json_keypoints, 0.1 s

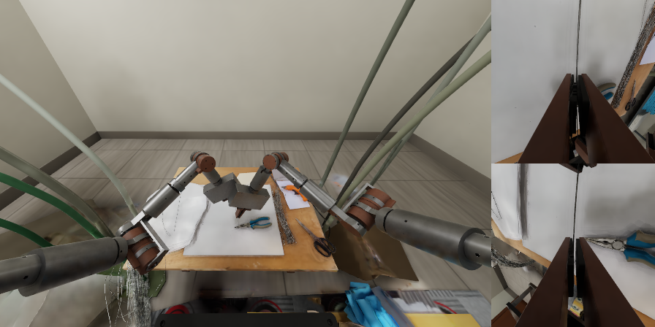R 585 31 94, -10 41 -90, 20 -88 -43, 2. L 657 53 82, 1 -43 -90, 13 -89 43, 3. Base. Camera 152 2 699, 79 0 -61, 0 -100 0
{"right": {"points": [596.9, -19.1, 202.3, 582.9, 40.4, 98.5, 587.2, 21.0, 89.1]}, "left": {"points": [655.8, 104.7, 190.1, 659.0, 43.0, 86.6, 656.0, 63.3, 76.9]}, "base": [0.0, 0.0, 0.000]}

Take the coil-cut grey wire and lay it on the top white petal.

{"right": {"points": [596.6, -19.3, 201.9, 582.8, 39.3, 97.6, 586.7, 21.6, 89.1]}, "left": {"points": [657.1, 105.9, 191.7, 660.6, 45.7, 87.5, 657.8, 63.5, 79.0]}}
